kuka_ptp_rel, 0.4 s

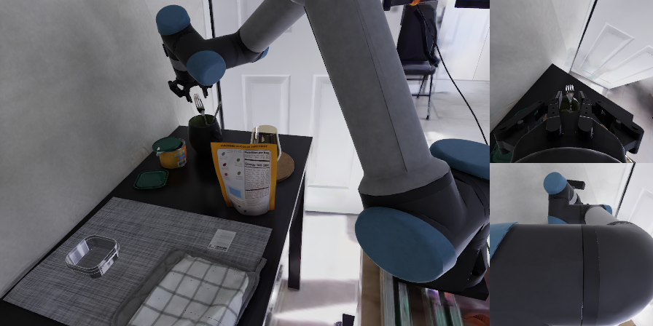R joints -212 -59 95 -153 -111 17, 640 -348 179, 17 -53 -83, -82 -54 18, 38. Camera 173 506 536, 30 -79 -54, -94 -32 -6

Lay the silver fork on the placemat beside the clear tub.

PTP_REL {A1 -0.73, A2 2.19, A3 -0.48, A4 -2.01, A5 0.41, A6 -0.82}
